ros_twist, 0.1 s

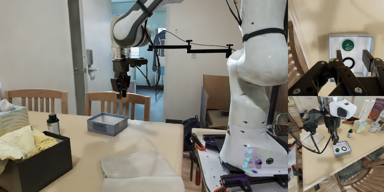R 486 -171 173, 0 -1 -100, 25 97 0, 41. Camera 252 613 363, 16 -96 -23, -99 -16 1

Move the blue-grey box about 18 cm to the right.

finished: true
